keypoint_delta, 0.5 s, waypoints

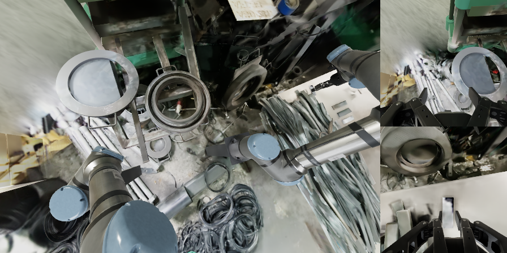R 956 736 429, 0 100 0, 97 0 25, 32. L -507 354 173, -10 90 43, 97 -1 26, 88. Camera 759, 12 97 20, 99 -12 0

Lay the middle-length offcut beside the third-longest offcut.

R500506500494500497503501499
